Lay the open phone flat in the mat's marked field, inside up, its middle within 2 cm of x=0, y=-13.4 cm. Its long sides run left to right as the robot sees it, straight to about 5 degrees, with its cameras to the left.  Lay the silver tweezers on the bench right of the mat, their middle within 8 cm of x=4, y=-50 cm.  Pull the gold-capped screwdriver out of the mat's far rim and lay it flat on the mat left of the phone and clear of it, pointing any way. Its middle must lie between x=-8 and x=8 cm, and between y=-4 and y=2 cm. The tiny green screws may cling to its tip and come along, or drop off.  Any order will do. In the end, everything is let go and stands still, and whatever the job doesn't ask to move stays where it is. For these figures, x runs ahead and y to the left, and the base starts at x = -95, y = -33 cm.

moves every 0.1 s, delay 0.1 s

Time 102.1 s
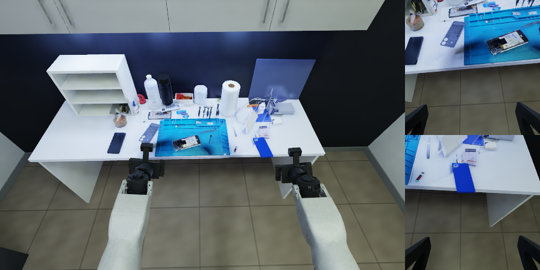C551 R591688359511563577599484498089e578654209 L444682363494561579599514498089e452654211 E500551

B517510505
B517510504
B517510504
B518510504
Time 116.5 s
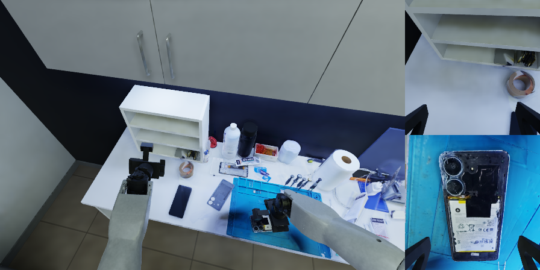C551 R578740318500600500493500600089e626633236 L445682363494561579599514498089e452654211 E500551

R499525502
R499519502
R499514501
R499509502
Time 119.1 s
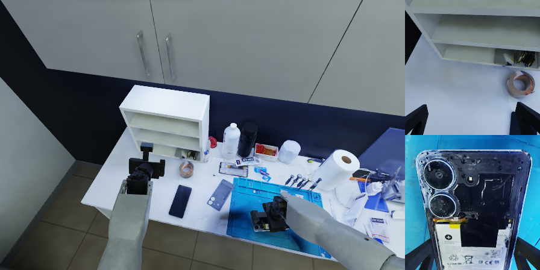C551 R579747319501600500498500600077e621636237 L445682363494561579599514498089e452654211 E500551

R495505509500521501490
R493507507500516501490
R494509502499510501490
R496512499499505500490
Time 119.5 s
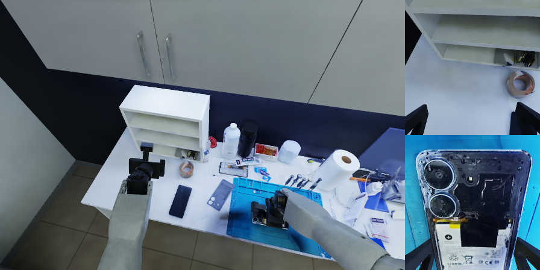C551 R578748323500600499520500598077e617639237 L445682363494561579599514498089e452654211 E500551

R497513500
R498509500
R497504500
R498502500500499501514
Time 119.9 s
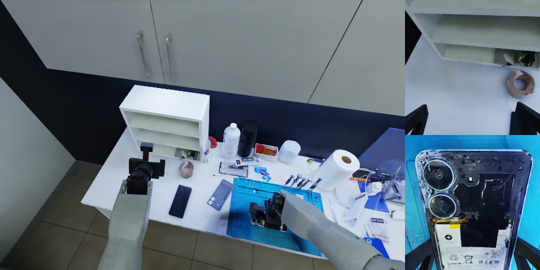C551 R578752322501600499523501597077e614640238 L445682363494561579599514498089e452654211 E500551

R497501500500499501513
R498501500500499500511
hold
hold
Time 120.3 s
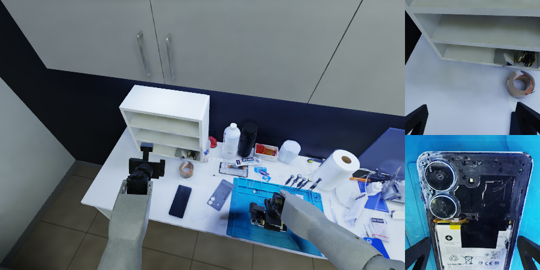C551 R578752322500600499522501597088e614640238 L445682363494561579599514498089e452654211 E500551

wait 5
R500487501
R501474501
R522466506501496501484
R548467511501491500484
R572474515500488498469
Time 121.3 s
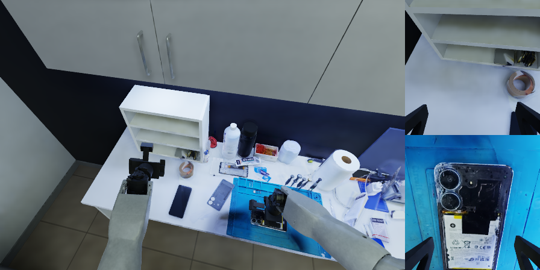C551 R580741324498600499515501599071e621636238 L445682363494561579599514498089e452654211 E500551

R581479520500487498479
R575484521501488499473
R569487519501490499486
R548501511500492498484
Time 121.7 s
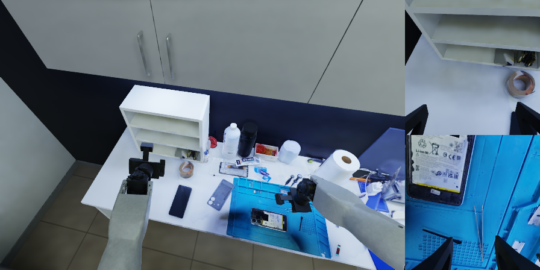C551 R607735332499600500500500600038e632628240 L445682363494561579599514498089e452654211 E500551

R527513506500494499493
R506519500499497500500
R497519498
R494512498
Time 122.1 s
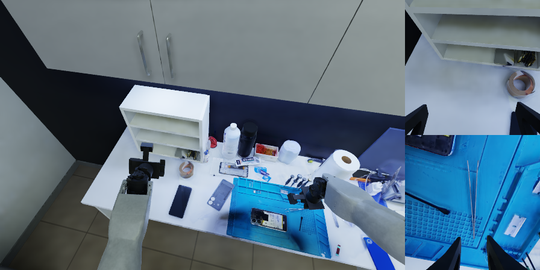C551 R619739333501600500494500600026e633626243 L445682363494561579599514498089e452654211 E500551

R495504500
hold
R502499501
R503499500
